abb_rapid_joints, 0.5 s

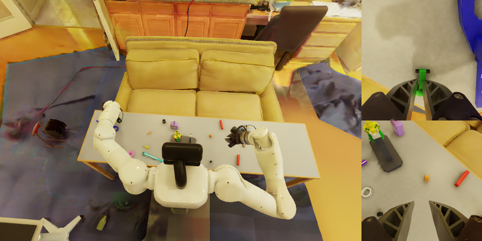R joints 53 29 -46 -124 17 49 71, 334 -285 397, 35 43 -83, 78 -63 0, 21. L joints 14 -40 24 -41 32 -26 -35, 547 575 223, 29 33 -90, -75 66 0, 7. Camera -164 -8 1500, 49 3 -87, 6 -100 0
T_ROB_R: MoveAbsJ [52.8,29.3,-46.5,-123.8,17.1,49.3,70.5], vmax, fine, tool0;
T_ROB_R: g_MoveTo 20.7;
T_ROB_L: MoveAbsJ [13.8,-40.0,23.5,-41.3,32.1,-25.9,-34.9], vmax, fine, tool0;
T_ROB_L: g_MoveTo 7.3;

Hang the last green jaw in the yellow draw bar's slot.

T_ROB_R: g_MoveTo 22.1;
T_ROB_L: MoveAbsJ [5.5,-28.7,19.3,-66.2,20.5,-20.0,-50.8], vmax, fine, tool0;
T_ROB_L: g_MoveTo 0.0;
